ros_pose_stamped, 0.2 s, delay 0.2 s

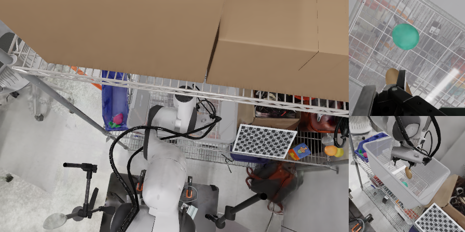R 644 -39 241, 3 -5 -100, -58 81 -6, 87. Camera 324 -40 1328, 28 5 -96, 17 -99 0
pose: {position: {x: 0.6439, y: -0.0386, z: 0.2414}, orientation: {x: -0.303, y: 0.952, z: -0.029, w: 0.009}}
gripper: {position: 0.0868}

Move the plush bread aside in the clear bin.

pose: {position: {x: 0.6994, y: -0.0335, z: 0.2027}, orientation: {x: -0.356, y: 0.934, z: -0.020, w: 0.034}}
gripper: {position: 0.0832}
